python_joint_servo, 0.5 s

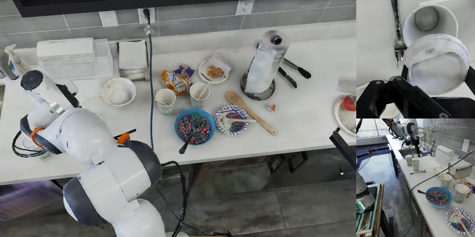R joints 11 12 25 -117 -17 135 51, 516 338 174, 16 -2 -99, 10 99 0, 76. Camera -56 -68 1268, 46 -1 -89, 0 -100 1
arm.servo_j([0.187, 0.202, 0.440, -2.038, -0.293, 2.347, 0.897])
arm.gripper.move(0.076)

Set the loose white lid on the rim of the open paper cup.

arm.servo_j([0.197, 0.184, 0.449, -2.156, -0.333, 2.444, 0.967])
arm.gripper.move(0.064)
